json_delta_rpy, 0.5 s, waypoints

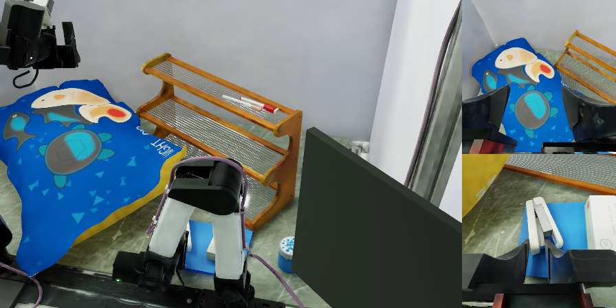R 145 -108 42, 98 8 -20, 6 -99 -10, 26. L 296 199 456, 95 10 -30, 13 -99 5, 87. Camera -710 -437 1030, 77 17 -61, 21 -98 0

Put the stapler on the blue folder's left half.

{"right": {"position": {"x": 2.1, "y": -14.7, "z": -0.1}, "rotation": {"roll": -6.2, "pitch": -1.3, "yaw": 0.1}, "grip": 0.00}, "left": {"position": {"x": 0.0, "y": 0.2, "z": 0.2}}}
